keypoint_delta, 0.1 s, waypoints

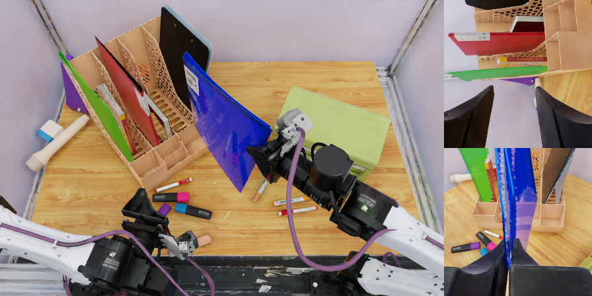R 59 644 383, -70 10 71, 71 8 70, 6. L -177 759 314, 28 19 94, 7 97 -22, 46. Camera 972, -1 86 51, 100 1 0

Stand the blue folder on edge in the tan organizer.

R484501520503500503494499495 L499499500500497501502506500
